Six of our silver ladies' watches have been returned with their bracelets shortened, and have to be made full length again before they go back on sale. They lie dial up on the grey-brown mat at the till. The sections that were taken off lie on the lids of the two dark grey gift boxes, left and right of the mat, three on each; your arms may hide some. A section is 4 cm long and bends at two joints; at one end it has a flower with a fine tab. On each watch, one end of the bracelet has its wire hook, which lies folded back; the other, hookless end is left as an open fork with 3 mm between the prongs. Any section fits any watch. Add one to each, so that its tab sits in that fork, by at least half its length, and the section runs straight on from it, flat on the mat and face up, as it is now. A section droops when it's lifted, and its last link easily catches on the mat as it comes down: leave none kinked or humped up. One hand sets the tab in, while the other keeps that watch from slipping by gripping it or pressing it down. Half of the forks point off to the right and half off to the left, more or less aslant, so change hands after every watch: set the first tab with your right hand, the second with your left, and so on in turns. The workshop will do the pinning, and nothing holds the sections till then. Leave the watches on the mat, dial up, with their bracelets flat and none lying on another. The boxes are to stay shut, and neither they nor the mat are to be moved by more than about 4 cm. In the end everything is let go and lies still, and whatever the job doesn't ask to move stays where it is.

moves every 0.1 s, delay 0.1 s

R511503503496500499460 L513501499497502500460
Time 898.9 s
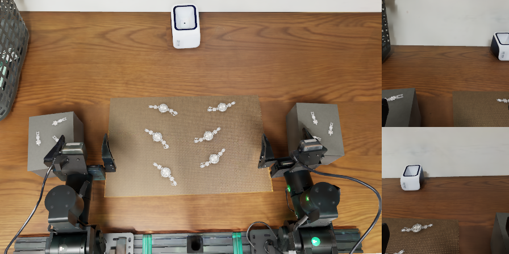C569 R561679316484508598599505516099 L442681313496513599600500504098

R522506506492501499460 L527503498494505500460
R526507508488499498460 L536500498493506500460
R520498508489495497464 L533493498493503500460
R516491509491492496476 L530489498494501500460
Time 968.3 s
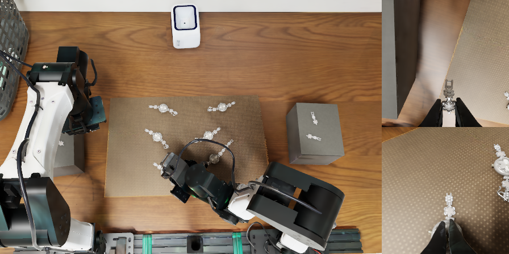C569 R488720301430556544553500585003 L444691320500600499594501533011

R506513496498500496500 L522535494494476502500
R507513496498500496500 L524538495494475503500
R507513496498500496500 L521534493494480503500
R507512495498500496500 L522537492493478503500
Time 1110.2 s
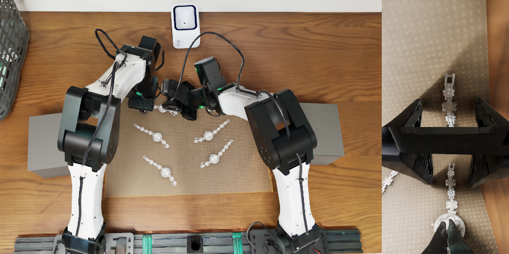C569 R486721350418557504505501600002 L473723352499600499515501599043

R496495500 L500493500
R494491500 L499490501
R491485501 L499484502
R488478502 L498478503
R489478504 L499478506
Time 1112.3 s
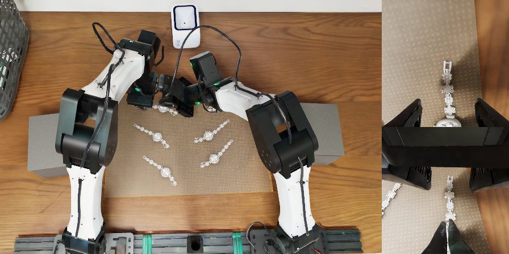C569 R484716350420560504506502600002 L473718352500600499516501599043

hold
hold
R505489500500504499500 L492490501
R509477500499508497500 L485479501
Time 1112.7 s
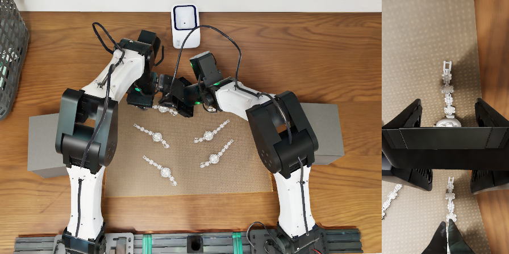C569 R483715350419559504506502600002 L473718352499600499516502599043

R522474493498512496500 L481474494
R534482486497514494500 L480472487
R542496482495516492500 L481475477
R547505484494517491500 L480483465
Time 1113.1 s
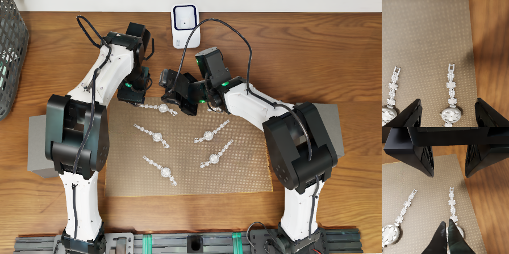C569 R487703347420559511513500599002 L467708351500600501515499599043

R548507484494518491500 L479489460497500501500
R548506483494517491500 L479490458496500501500
R537509487495513493500 L485494469497500501500
R538509488496513493540 L485494469497500501506
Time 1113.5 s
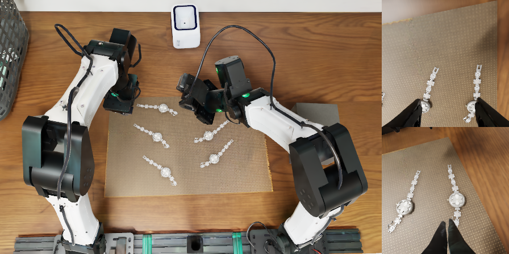C569 R500699342425563520527501596002 L462700340500600502515498599043

R541510484495514492540 L483495464497500501506
R547508481494516492527 L480492459496500501500
R537507487496513493509 L485494469
R537509487495513493500 L485494470
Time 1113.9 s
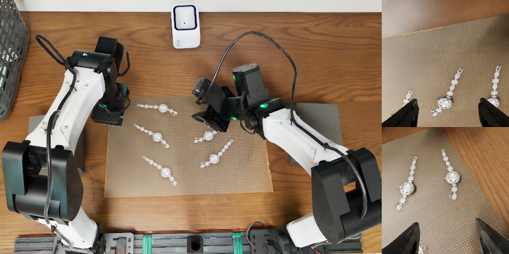C569 R510696337430566528538502592048 L457695331500600502515498599049

R540511484494514492500 L483496465496501501500
R546510481494516492500 L480493459496500501500
R536509487496513493500 L485495470
R537510486495513493500 L492502482
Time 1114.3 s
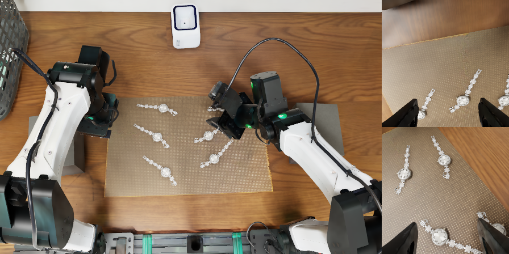C569 R521693333436569535549502587049 L452689321500600502514498599049

R541512482494513492500 L496510490496501500500
R545510480494515492500 L497513491495501501500
R535509486496512493500 L498512492495500501500
R530512488495510494500 L498511493496500500500
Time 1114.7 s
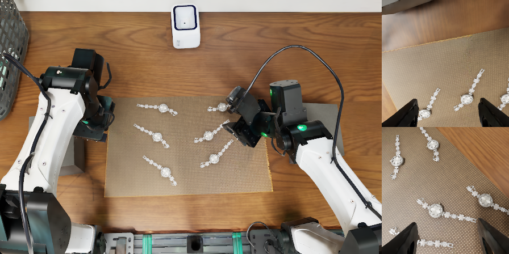C569 R531690328443571541559501581049 L451688319500600503515497599049

R528515488494509494500 L498511493496500500500
R528516487494509494500 L498508495497500500500
R524514489495508495500 L499505498
R521515490495507495500 L500503499
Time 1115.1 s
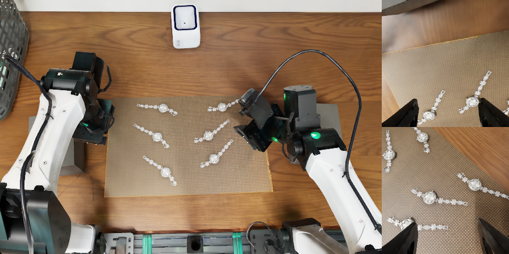C569 R538688325448573544565501576049 L450690317500600500516500599049

R519517491495506495500 L500503499
R518517491494505495500 L500502500
R517518491494505495500
R516516492495504495500
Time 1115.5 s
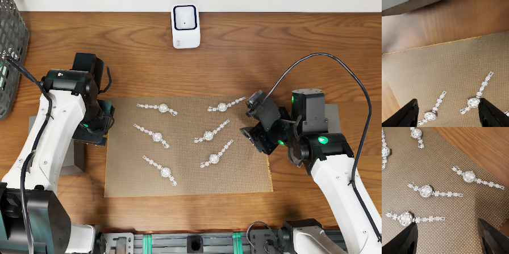C569 R541687324450574546568501573049 L450690317500600500516500599049

R516515492496504495500
R513516493496503495500
R510517494496502495500
R509519494495502495500
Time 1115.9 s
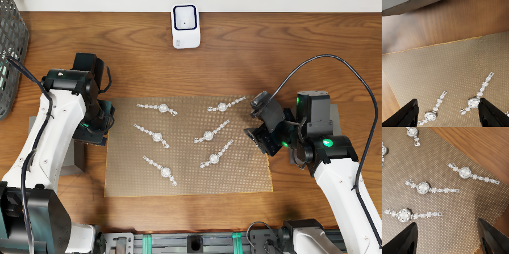C569 R544686323452574547570500571049 L450690317500600499516501599049

R509519494495502495500
R508519494495502496500
R508519494495501496500
R507515496496501496500
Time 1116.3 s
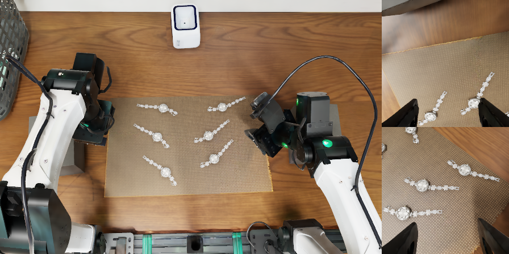C569 R544688322453575546571500571049 L450691317500600499516501599049

R505510498498501497500
R503507499
R501505499
hold
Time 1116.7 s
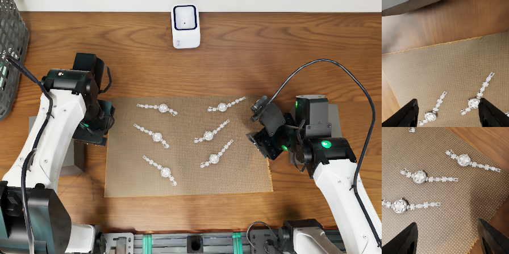C569 R546691321456578545571500570049 L450691317500600499516501599049

hold
hold
hold
hold
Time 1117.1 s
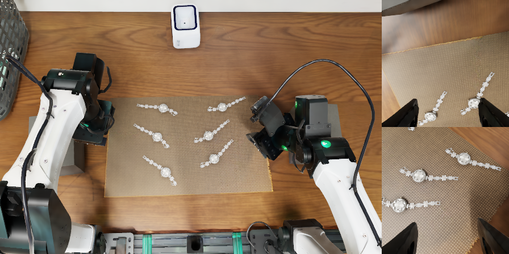C569 R546691321457578545572500570049 L450691317500600499516501599049

hold
hold
hold
hold
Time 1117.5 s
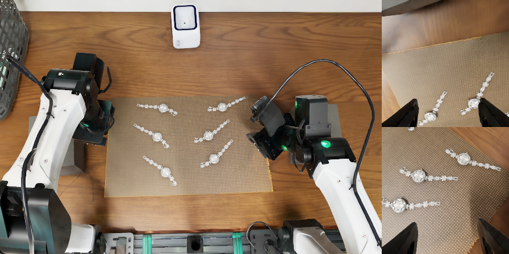C569 R546691321457578545572500570049 L450691317500600499516501599049

hold
hold
hold
hold
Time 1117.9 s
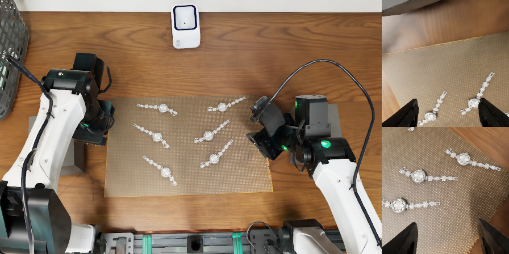C569 R546691321457578545572500570049 L450691317500600499516501599049

hold
hold
hold
hold
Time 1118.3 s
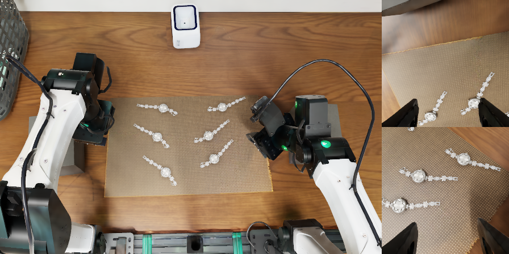C569 R546691321457578545572500570049 L450691317500600499516501599049

done
